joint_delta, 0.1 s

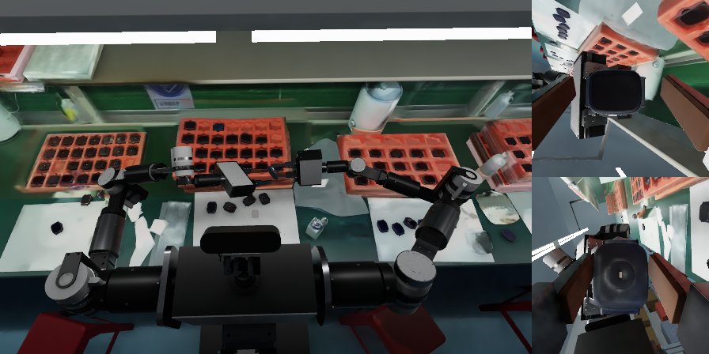R joints -23 48 11 -108 143 25 31, 420 -99 299, 2 99 -12, -22 -11 -97, 40. L joints 9 86 -24 -106 124 -61 -49, 395 -52 303, 32 -82 -48, 84 48 -26, 62. Camera -146 -42 1271, 49 -2 -87, -3 -100 1

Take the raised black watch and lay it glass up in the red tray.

R500500500500500500500489 L499505503506503502501499
